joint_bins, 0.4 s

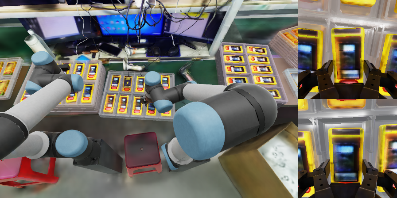R joints -160 -92 144 -142 -90 28, 263 -66 39, 0 0 -100, -13 -99 0, 55. L joints -183 -104 138 -124 -90 -8, 331 422 116, 1 0 -100, 8 -100 0, 55. Camera -171 -40 925, 48 -1 -88, -3 -100 0

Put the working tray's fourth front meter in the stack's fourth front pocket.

128 109 118 156 128 128 133 128 119 117 148 128 128 137
